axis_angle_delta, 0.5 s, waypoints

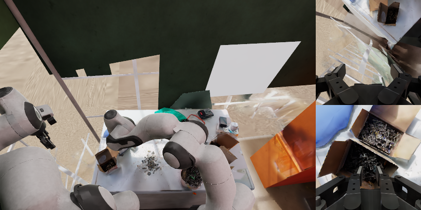R 442 281 75, 1 1 -100, -27 -96 -1, 25. L 300 549 388, 0 0 -100, -77 -64 0, 85. Camera -90 60 1120, 63 -3 -77, -3 -100 2

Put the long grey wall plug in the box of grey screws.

right position: 1.7 -11.3 7.7; rotation: -0.05 0.98 -0.20 2.0; gripper: 2.9
left position: 0.0 0.0 0.0
